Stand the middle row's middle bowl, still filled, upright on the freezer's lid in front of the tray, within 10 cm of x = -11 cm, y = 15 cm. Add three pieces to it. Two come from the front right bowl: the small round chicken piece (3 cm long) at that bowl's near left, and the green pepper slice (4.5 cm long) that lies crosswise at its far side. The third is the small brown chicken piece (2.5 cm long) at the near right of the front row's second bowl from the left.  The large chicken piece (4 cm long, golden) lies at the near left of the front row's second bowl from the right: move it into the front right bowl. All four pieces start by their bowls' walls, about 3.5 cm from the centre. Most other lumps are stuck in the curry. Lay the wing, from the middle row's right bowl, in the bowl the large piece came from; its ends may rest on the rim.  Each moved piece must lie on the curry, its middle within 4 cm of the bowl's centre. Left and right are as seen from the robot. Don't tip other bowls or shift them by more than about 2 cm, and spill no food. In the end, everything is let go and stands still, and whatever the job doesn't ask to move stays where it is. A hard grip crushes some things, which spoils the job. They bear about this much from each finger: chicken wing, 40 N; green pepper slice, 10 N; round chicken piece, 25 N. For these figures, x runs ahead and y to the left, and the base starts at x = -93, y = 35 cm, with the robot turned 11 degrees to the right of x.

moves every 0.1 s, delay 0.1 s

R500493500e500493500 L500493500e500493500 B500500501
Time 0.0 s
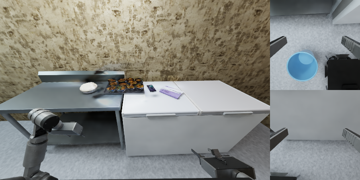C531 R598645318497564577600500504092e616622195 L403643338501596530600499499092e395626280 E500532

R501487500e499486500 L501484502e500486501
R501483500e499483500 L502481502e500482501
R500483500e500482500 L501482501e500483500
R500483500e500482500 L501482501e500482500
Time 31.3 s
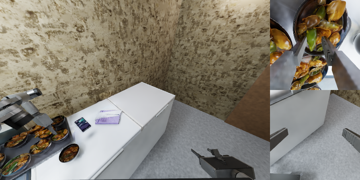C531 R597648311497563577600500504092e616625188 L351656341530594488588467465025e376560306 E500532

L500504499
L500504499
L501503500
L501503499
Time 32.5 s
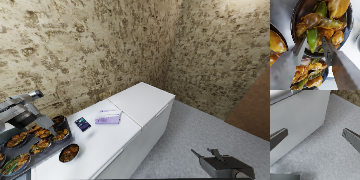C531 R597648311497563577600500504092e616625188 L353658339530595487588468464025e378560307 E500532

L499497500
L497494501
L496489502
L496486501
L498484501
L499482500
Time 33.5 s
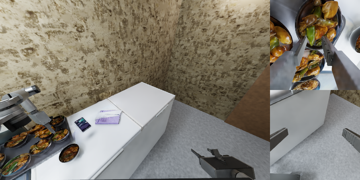C531 R597648311497564577600500504092e616625188 L351650340531594486587466464025e377559306 E500532

L500499500500500500500 B505502500
B509502500
B514503500
B516503500
B517504500
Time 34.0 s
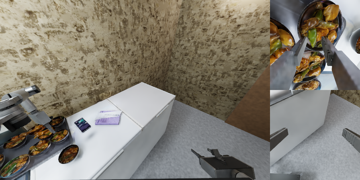C532 R597649317497563577600500503092e615626193 L351651347531594486587466463025e376560313 E500532

B517504500
B517504500
B517503500
B512502500
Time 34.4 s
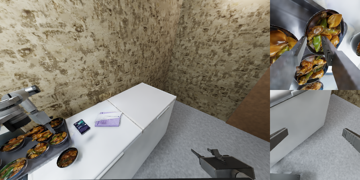C532 R596647319497563577600500504092e615625195 L350650347531594486587466464025e376559313 E500532

B508501500
hold
hold
hold
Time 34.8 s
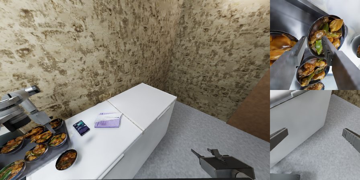C531 R596645315497564577600500503092e614622191 L350647345531594486587466463025e375557310 E500532

hold
L500501500e499500500
L502502499499500499500e495502498
L503503499498501497500e488504495
L504504498498501497500e483505492
L504504496498501497500e483505492
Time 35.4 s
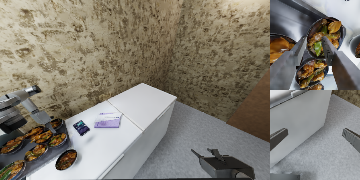C531 R596645315497564577600500503092e614622191 L351648345533593484586464463025e371558308 E500532

L504502498498501496500e477507488
L502500496498501496500e472508484
L499497495499502497500e476506485
L499494495e475504483
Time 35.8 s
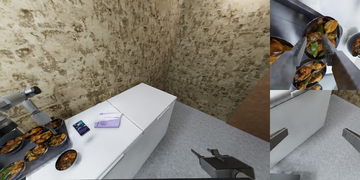C531 R596645315497564577600500503092e614622191 L353648344538591481583458463025e361561303 E500532

L497491494500501499500e473506479
L494489494501502500500e474505478
L493487493501501502500e477503479
L492485493502501503500e477501477
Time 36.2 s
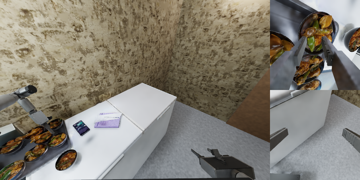C531 R596645315497564577600500503092e614622191 L352644341538591481582458461025e351563295 E500532

L491485493502501503500e481500480
L492486494502501503500e485499483
L493487495502501503500e487499485
L494490496502500503500e491499488
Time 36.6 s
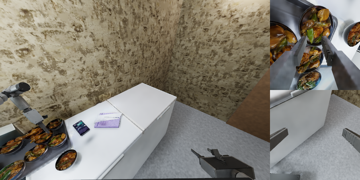C531 R596645315497564577600500503092e614622191 L349638339534593483583462458025e343563286 E500532

L496495498e494499493
L498498500e499499498
hold
hold
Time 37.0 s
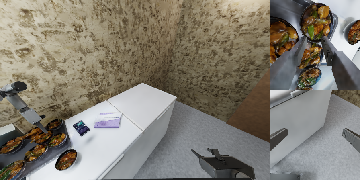C531 R596645315497564577600500503092e614622191 L348636338532593484583464458025e341563283 E500532

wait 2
L501506499
L503513498
L506522496
L509529495
L507526496
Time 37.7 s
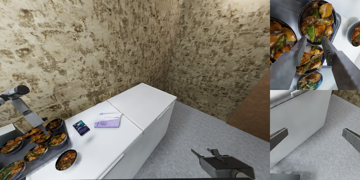C531 R596645315497564577600500503092e614622191 L350643337532593484583464458025e340566282 E500532

L505520497500499500500
L503515498
L501512498
L501506500
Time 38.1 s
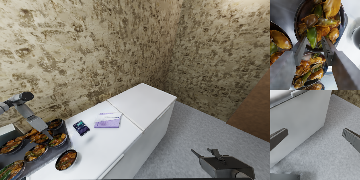C531 R596645315497564577600500503092e614622191 L352652335532593484584464459025e339569280 E500532

hold
hold
hold
L500501501500500500495
L501503502499500499495
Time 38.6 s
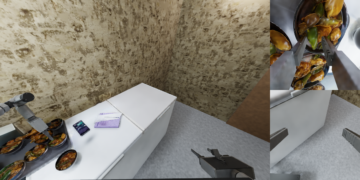C531 R596645315497564577600500503092e614622191 L352653335532593484584464459024e340570280 E500532

L502503502
L501502501
hold
hold
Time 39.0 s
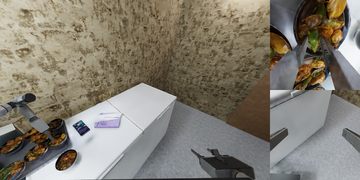C531 R596645315497564577600500503092e614622191 L352654336533593483584463459021e341571282 E500532

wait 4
L501501500
L501502500
L501503500
L501504500
L501504499
L501504499
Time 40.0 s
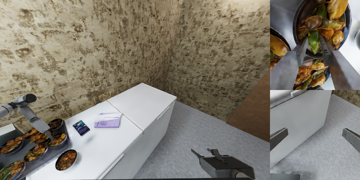C531 R596645315497564577600500503092e614622191 L353655336533593483584463459021e341571282 E500532

L500502500
hold
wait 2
L500500500500500500495
L500500500500500500495
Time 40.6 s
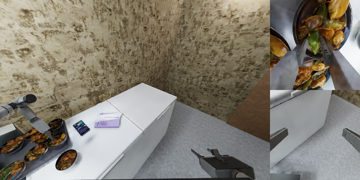C531 R596645315497564577600500503092e614622191 L353656336533593484584463459021e341572282 E500532

L500501500500500500494
L500501500500500500495
L500500500500500501495
L500500500500500501507
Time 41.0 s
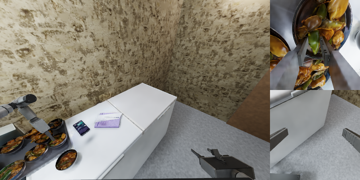C531 R596645315497564577600500503092e614622191 L353656336533593484583463459020e341572282 E500532

hold
hold
hold
L500500499
L500499499
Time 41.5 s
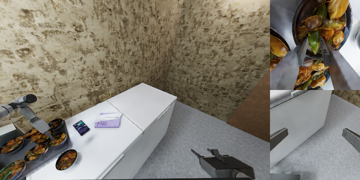C531 R596645315497564577600500503092e614622191 L353656336532593484584464459020e341571282 E500532

L500499500
L500498500
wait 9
L500498500
L500497500
L500497500
L500497500
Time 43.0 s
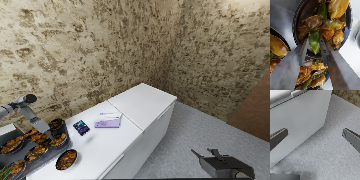C531 R596645315497564577600500503092e614622191 L353656336532593484584464459019e340571281 E500532

L500497500
hold
hold
hold
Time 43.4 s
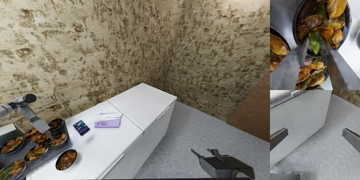C531 R596645315497564577600500503092e614622191 L353655336532593484584464459019e340571281 E500532

hold
L500498500
L500498500
L500497500
L500496500
L500497500
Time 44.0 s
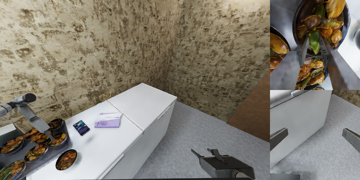C531 R596645315497564577600500503092e614622191 L353654336532593484584464459019e340571281 E500532

L500497500
hold
hold
hold
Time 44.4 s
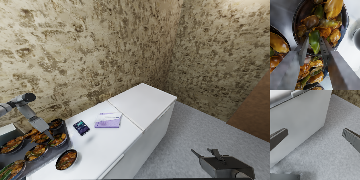C531 R596645315497564577600500503092e614622191 L353653336532593484584464459019e340570281 E500532

hold
L500495500
L500491500
L504485497
L508480494500501500500
L520488485500504500500
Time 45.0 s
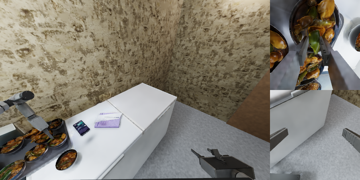C531 R596645315497564577600500503092e614622191 L355648335532593483584464459019e339568279 E500532

L532497478500505500500
L535501474500506500500
L535500473500506500500
L536500473500506500500
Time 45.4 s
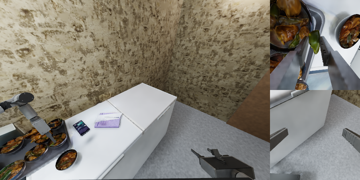C531 R596645315497564577600500503092e614622191 L368646326531593481580464452018e334566273 E500532

L537500473500506500500
L536500473500506500500e497506493
L536500474500506499500e499509495
L528508479500505500500
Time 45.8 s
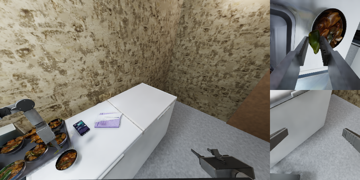C531 R596645315497564577600500503092e614622191 L385646315529593479575464445018e332566269 E500532

L521513485500503500500
L511517492
L502519498
L500514500e502513499
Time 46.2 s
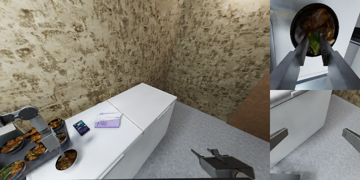C531 R596645315497564577600500503092e614622191 L392652309528593478574464443018e333569269 E500532

L500509500e502512499
L500505499
hold
hold
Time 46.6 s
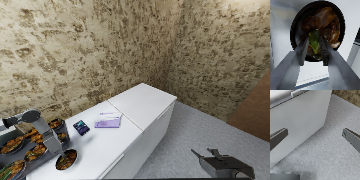C531 R596645315497564577600500503092e614622191 L392655309529593478574464443018e333573268 E500532

hold
L500499500500500500514
L500499500500500500509
hold
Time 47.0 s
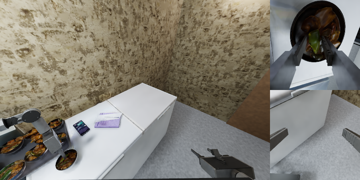C531 R596645315497564577600500503092e614622191 L392655309529593478574464443028e333573268 E500532

hold
hold
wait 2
L500494500
L500488500
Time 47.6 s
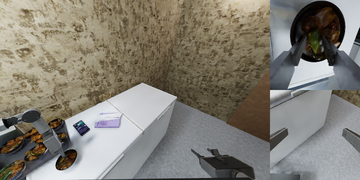C531 R596645315497564577600500503092e614622191 L392655309529593478574464443028e333572268 E500532

L497479502501498501507
L494471504501496502507
L488480510502485505500
L483492514504474508500
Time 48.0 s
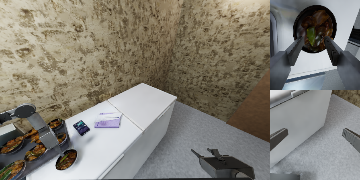C531 R596645314497564577600500503092e614622191 L390646311528594481578466448035e332568267 E500532

L479497515505472509500
L477499516505472509500
L477499516505472509500
L477499515505472509500
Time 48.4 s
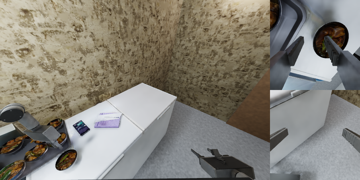C531 R596645315497564577600500503092e614622191 L381644318519598498597481485035e329561261 E500532

L477499516505472509500
L477499516505472510500
L477500516505472510500
L478500516505472509500
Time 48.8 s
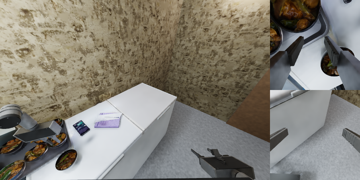C531 R596645315497564577600500503092e614622191 L371644325502599511596494529035e328560260 E500532

L484509511504480506500
L490518508503488504500
L495518503501494502500
L499515500e502513501
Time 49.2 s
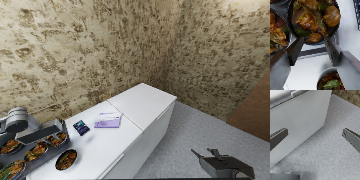C531 R596645315497564577600500503092e614622191 L365648329490598515584500553035e329564262 E500532

L500508499e501510500
L501503499
hold
hold
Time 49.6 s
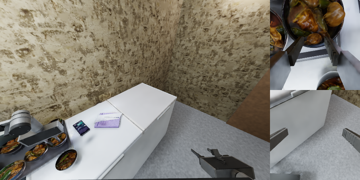C531 R596645315497564577600500503092e614622191 L365652329490598515584500554035e330568262 E500532

hold
L500503500500499500500
L499507500500497500500
L499509500500497500500
L500510501500498500500
L500508501
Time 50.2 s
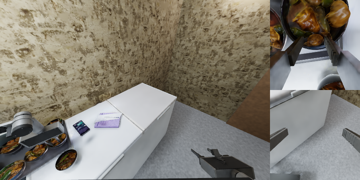C531 R596645315497564577600500503092e614622191 L364654329489598515582500557035e330569262 E500532

L500506500
L500500500500500500500 B500500500
L500500500500500500500
L499493502
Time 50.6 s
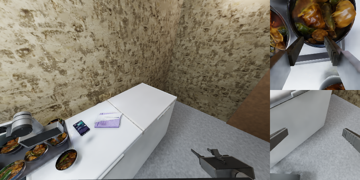C531 R596645315497564577600500503092e614622191 L363654329488598515582501557035e330569262 E500532

L500494500
hold
hold
hold
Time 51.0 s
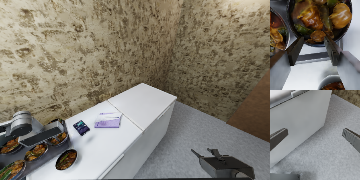C531 R596645315497564577600500503092e614622191 L363653329488598516582501557035e330569262 E500532

L501501502500501500500
L502501504499502499500
L503501505
L503501505499502499500
L501502503
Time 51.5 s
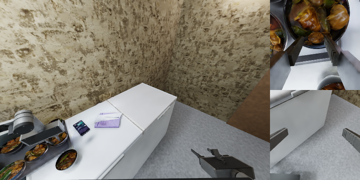C531 R596645315497564577600500503092e614622191 L364653331490598515583501555035e331570263 E500532

L500503501
L500503500
L500503500
L500503501
